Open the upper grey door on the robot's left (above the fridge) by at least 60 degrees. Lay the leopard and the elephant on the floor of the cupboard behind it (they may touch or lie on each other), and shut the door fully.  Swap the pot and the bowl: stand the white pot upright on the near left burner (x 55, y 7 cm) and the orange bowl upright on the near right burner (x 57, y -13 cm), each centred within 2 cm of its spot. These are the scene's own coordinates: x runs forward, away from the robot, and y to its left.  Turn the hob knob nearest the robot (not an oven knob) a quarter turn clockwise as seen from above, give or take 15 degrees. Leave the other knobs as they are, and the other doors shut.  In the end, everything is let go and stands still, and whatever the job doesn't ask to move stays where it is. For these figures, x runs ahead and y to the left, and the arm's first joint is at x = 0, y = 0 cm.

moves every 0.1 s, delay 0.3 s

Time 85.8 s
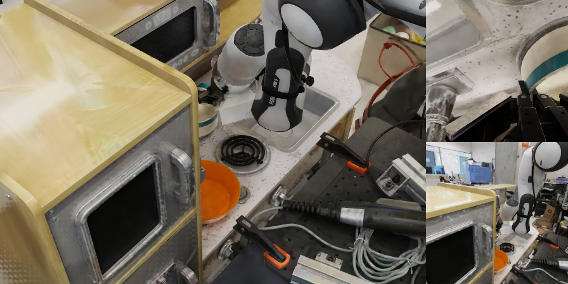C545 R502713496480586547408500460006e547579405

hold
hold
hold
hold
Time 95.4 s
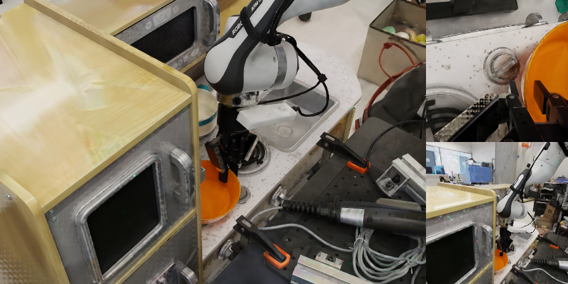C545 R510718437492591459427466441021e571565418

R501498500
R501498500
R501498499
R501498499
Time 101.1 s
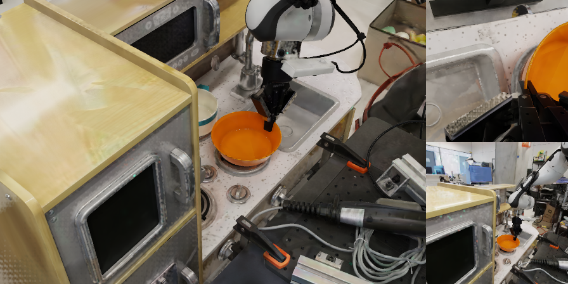C545 R534716475491591459425467443004e583575424

hold
hold
hold
hold
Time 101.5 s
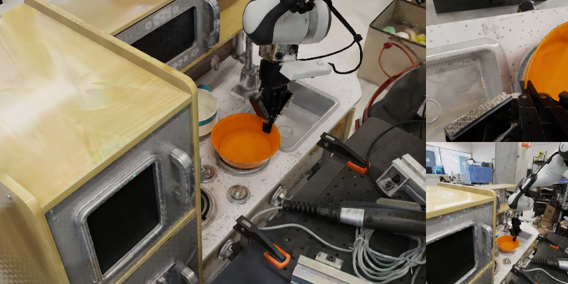C545 R534718476492591459426468441004e582577424

R500500499499501501535
R500500499499501501535
R500500499499500500532
R499499499500500500523
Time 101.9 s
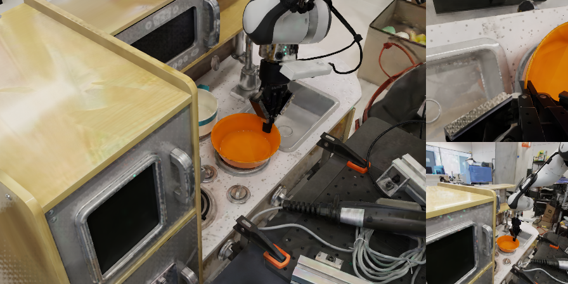C545 R534718476492591459426467441006e582577424

R499498500500500501514
R499498500500500501505
R499498500
R499498500
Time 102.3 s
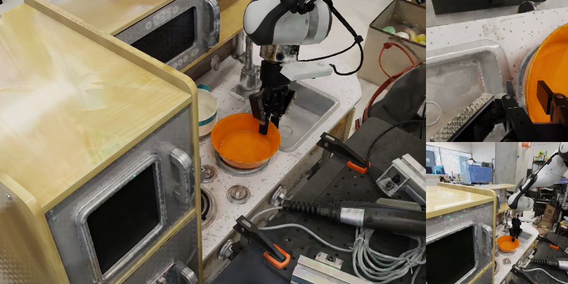C545 R534718475492591459426467442036e582578424

R499498500
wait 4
R500486503
R501474506
R502462510505502501500
R504453511510505502500
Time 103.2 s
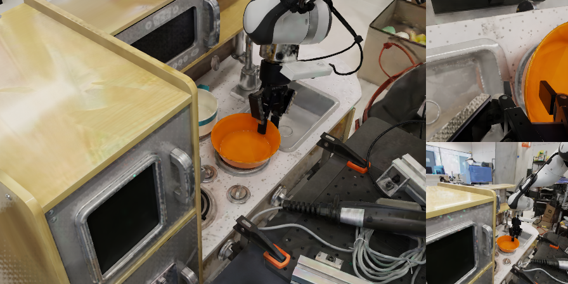C545 R534718475491591459426467442039e582577424

R504457507517508503500
R506464501521510503500
R507472494522512503500
R507477490523513503500
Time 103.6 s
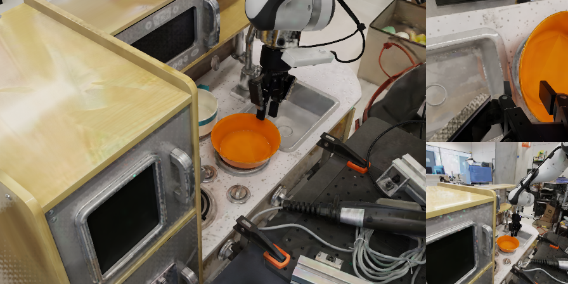C545 R533710481488593465425468441039e583571424

R505479489523514503500
R503480491523514503500
R496482493524514503500
R489483495524514503500
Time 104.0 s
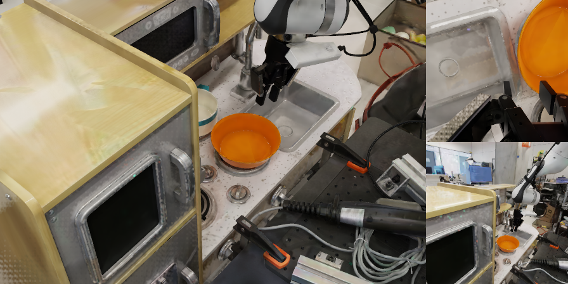C545 R532703485481598489421478443039e585557420

R476488497524513502500
R465492498523513502500
R469494499517510502500
R466498501515508502500
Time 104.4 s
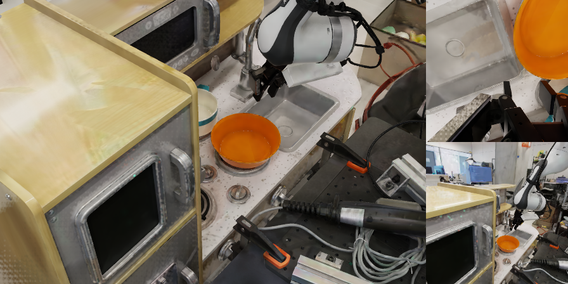C545 R530699486476596516415488449039e581552416

R470503504512508501500
R474506508511507501500
R473507509510506501500
R475507509509505502500
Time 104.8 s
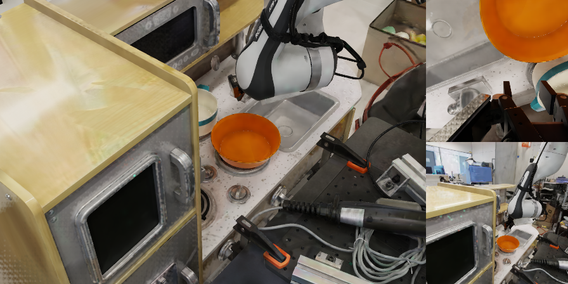C545 R519697484477591534411495455039e566553411

R483506509507504501500
R486505509507503501500
R488504509506503501500
R488504508506503501500
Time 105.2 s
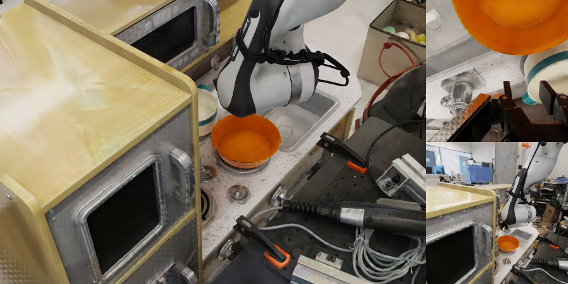C545 R512698485479588542409498459039e556557406

R487504506505503502500
R487504505505503502500
R487504505505503502500
R488503505505503501500
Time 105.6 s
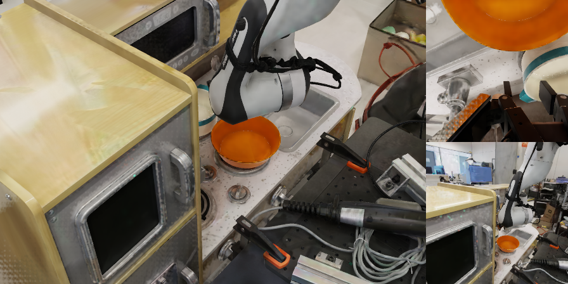C545 R509699486480587545408499460039e552560404

R491503505505502501500
R493502504504502501500
R495502504503501501500
R497501504503501501500
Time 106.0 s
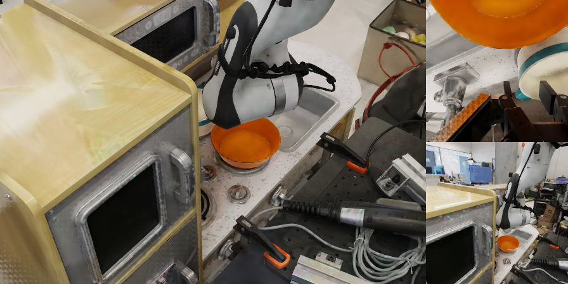C545 R507700486480586548408500462039e549562402

R498501504503501501500
R497501503503501501500
R497502502
R497502501
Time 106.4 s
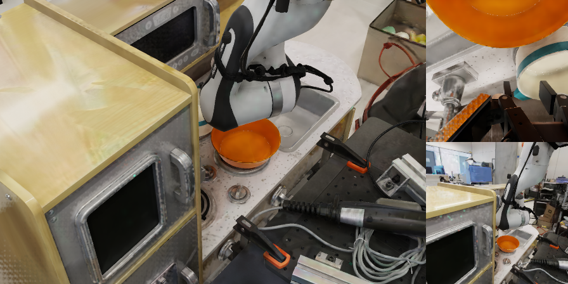C545 R506700487480585549407500462039e548563401

R498501500
hold
hold
hold
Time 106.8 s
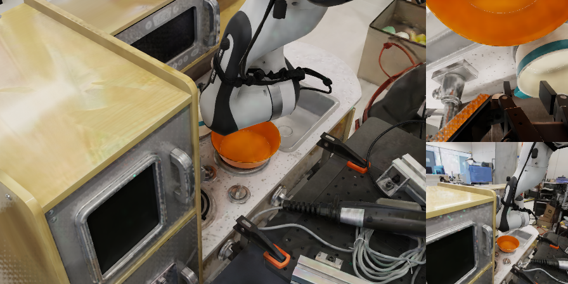C545 R505700487480584551407500463039e547564401

hold
hold
hold
hold
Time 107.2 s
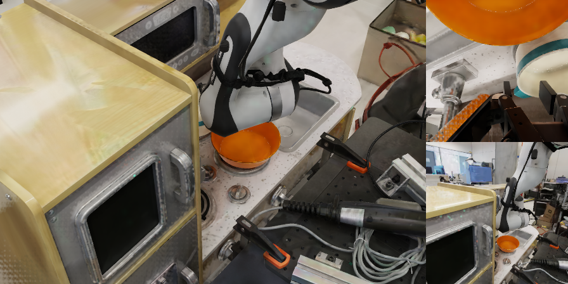C545 R505700488480584551407501463039e546565401

R499507504
R497515509
R495522514
R495526516
R495526515
R495524514
R496519511
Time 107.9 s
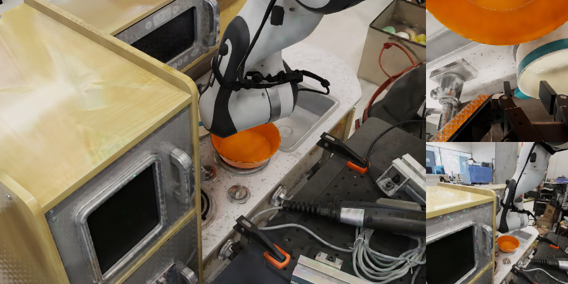C545 R504703489480583552407501463039e546568401

R496515509
R496513508
R496513508
R497513508
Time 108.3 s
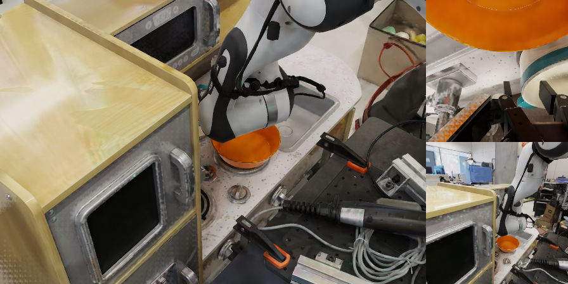C545 R504708492480583552407501463039e545574403

R497514507
R499511506
R499509504
R500507503
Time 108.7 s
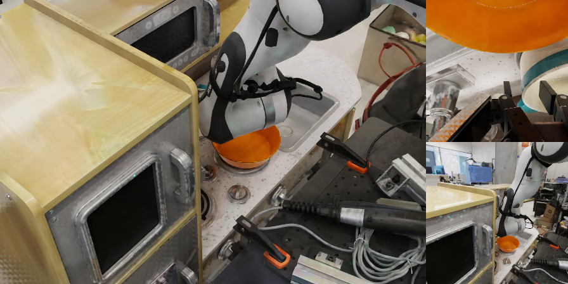C545 R503710494480583552407501463039e545577403

R500505502
R500505501498500500462
R501505501498500500462
R501504501498500500465
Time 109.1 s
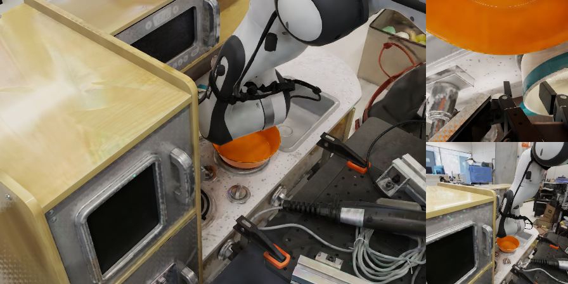C545 R502712495480583552407501463039e545579403

R500503501498500500475
R499502500499500500484
R498501499499500500493
R498501498500500500495
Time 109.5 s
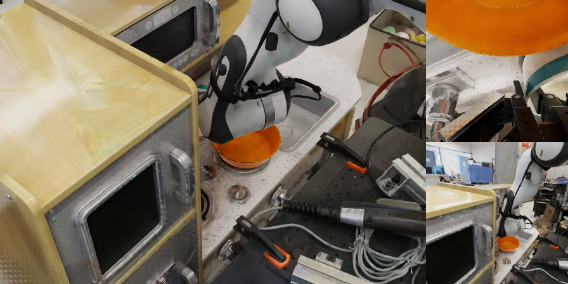C545 R503713496480583551407501463012e546579404

R498501498500500500495
R499501498500500500495
R499500498
R500500498
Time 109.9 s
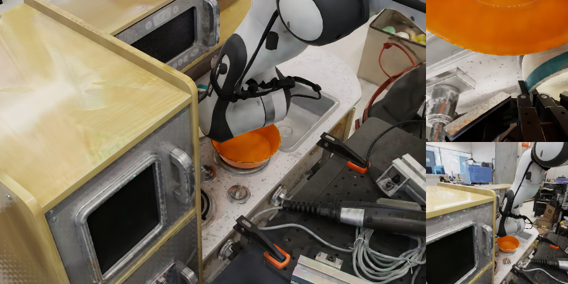C545 R502713496480584551407500463006e546579404

R500500498
hold
hold
hold
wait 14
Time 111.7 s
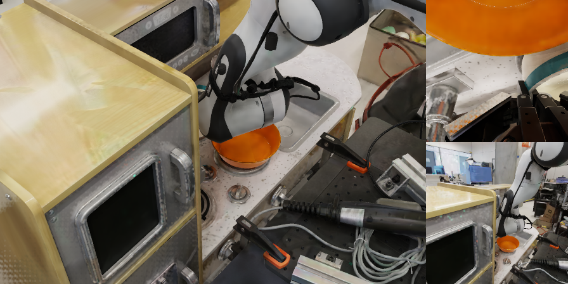C545 R502713495480584551407500463006e546579404

R500489498
R499478496500499500495
R492476483500493500495
R485474472500488500495
R480475466500485500495
R478478462500483500495
R478480461500481500495
R479481462500481500495
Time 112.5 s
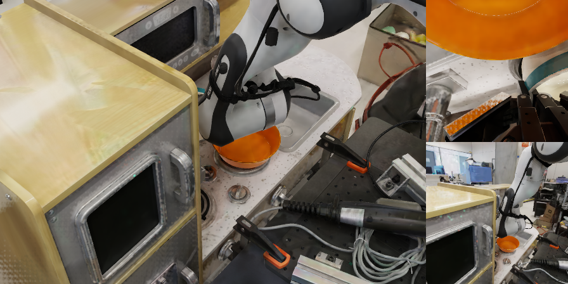C545 R500711490478584549409500458006e545576403

R481482461501480501495
R482482461501479501495
R485483467501480501495
R489483466501479501495
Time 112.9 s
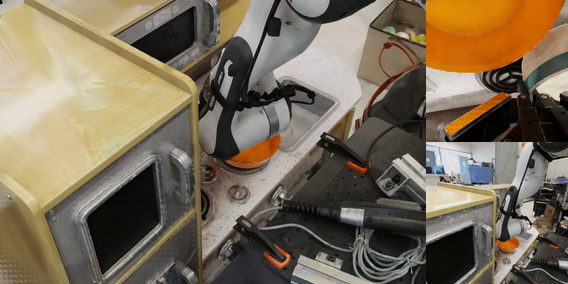C545 R493710476470585544417500444006e546571403

R491482465501477501495
R494482475502481501495
R499482474502480501495
R502482472502477501495
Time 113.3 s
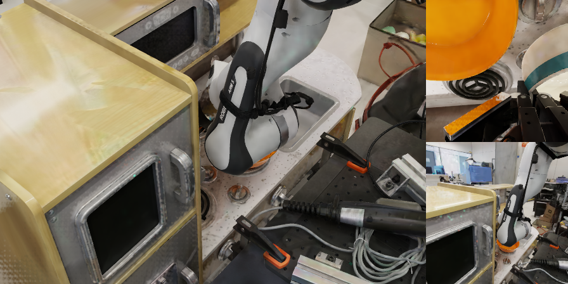C545 R488710463462585537430499429006e548569404

R506483468502475501495
R509483471502476501495
R509483480502480501495e531485518
R506487486502484502495e527491516
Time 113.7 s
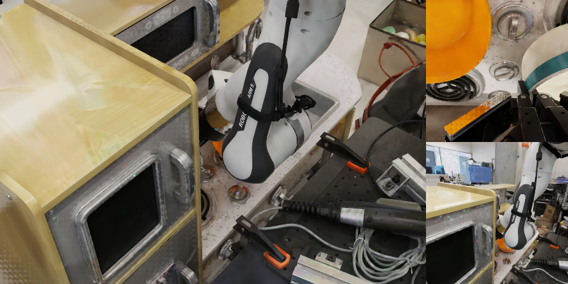C545 R487710452456585528446499416006e552567407

R503490491502486502495
R501492494502488502495
R500495497503490502495
R498495501503493502495
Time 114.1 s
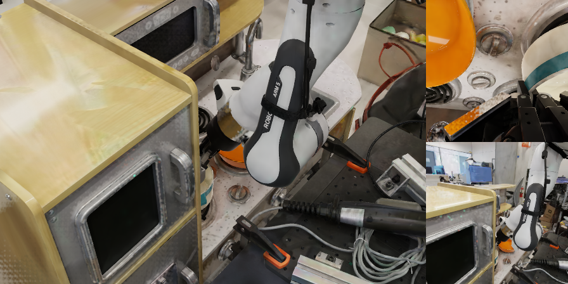C545 R491710443452586519462498408006e558566411

R496497504502495502495
R495499507502496502495e511506509
R495500509503497503495
R495502511503497502495
